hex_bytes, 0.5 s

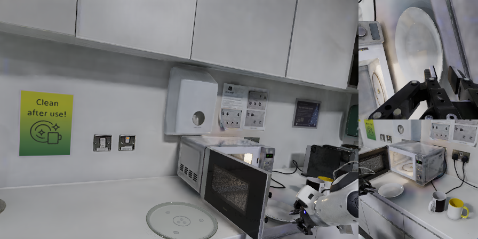R 498 421 834, -1 57 82, 0 82 -57, 24. Camera 474, 1 10 99, 99 -11 0

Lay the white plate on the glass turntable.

8047C39717EF7FA7FABA0
